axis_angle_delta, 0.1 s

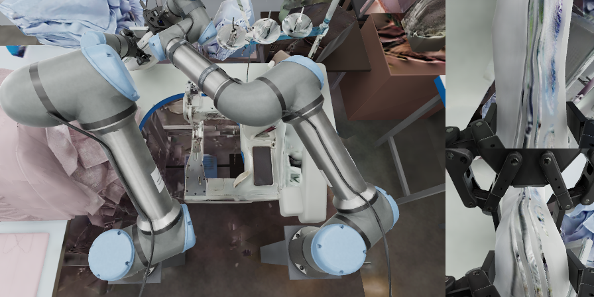R 801 268 200, 14 57 -81, 74 49 47, 67. L 793 315 164, 63 -25 -73, 74 49 47, 69. Camera -14 11 997, 39 -1 -92, -2 -100 0

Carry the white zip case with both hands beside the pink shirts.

right position: 0.1 0.2 -0.2; rotation: 0.50 0.29 0.82 1.0; gripper: 2.8
left position: 0.1 0.3 -0.3; rotation: 0.31 -0.66 0.68 0.6; gripper: 3.0
